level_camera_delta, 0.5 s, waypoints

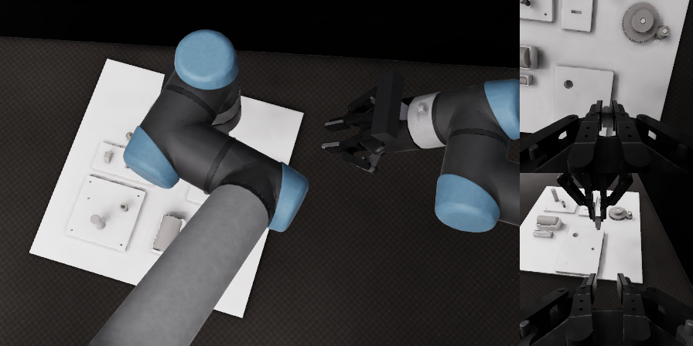R 120 960 344, -69 71 12, 17 -1 98, 27. L -64 1002 357, 0 100 0, 17 0 98, 11. Camera 1111, 0 96 28, 100 0 0

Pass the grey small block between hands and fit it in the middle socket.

R498502500500500500501 L445519504496566506489
